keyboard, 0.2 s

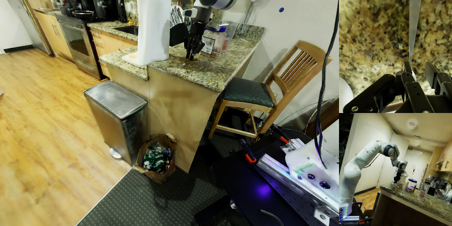R 129 266 757, -13 99 -11, 58 -1 -81, 27. Camera 310, 5 67 74, 100 -7 0

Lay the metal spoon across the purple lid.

> f5 x1
